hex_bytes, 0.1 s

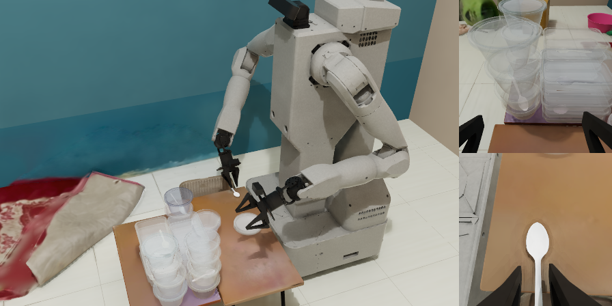R 20 1377 1757, 27 71 -65, -92 1 -38, 25. L 49 1145 1275, -87 37 -34, -36 1 93, 89. Camera 1408, 0 56 83, 100 0 0

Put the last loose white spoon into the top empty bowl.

7E181A81B80A7FD801B8480080080080080080002E
